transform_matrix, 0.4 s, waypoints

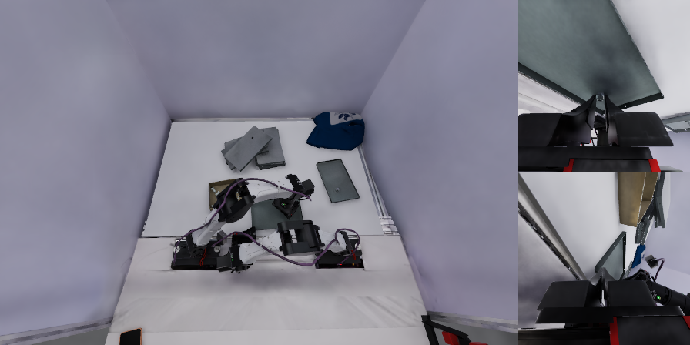R 83 68 23, 83 3 -55, 55 -12 83, 0. L 145 -105 25, -3 8 -100, 78 -62 -7, 18. Camera -167 40 969, 50 -1 -87, -1 -100 0
right matrix: 0.037 0.550 0.834 0.083 0.993 -0.117 0.033 0.068 0.115 0.827 -0.550 0.023; gripper: 0.000
left matrix: 0.620 0.784 -0.033 0.145 0.784 -0.616 0.077 -0.105 0.040 -0.074 -0.996 0.025; gripper: 0.018

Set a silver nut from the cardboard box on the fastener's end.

right matrix: 0.038 0.550 0.835 0.083 0.993 -0.116 0.031 0.067 0.114 0.827 -0.550 0.023
left matrix: 0.624 0.781 -0.031 0.139 0.781 -0.623 0.030 -0.109 0.004 -0.043 -0.999 0.029; gripper: 0.000
